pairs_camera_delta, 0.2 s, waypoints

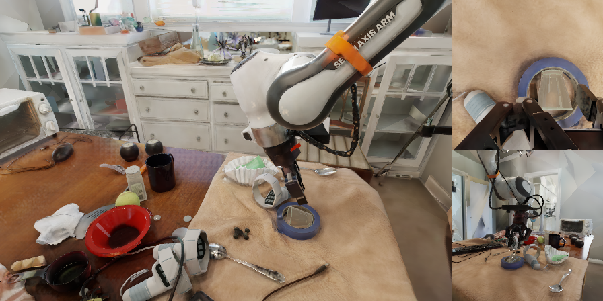R 184 106 617, 44 80 40, -14 50 -85, 48. Camera 507, -1 -86 -51

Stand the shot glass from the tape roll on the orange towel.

position x=-9 y=+10 z=-2 rotation rx=+0.0 ry=+1.2 rz=-2.1 grip=+1
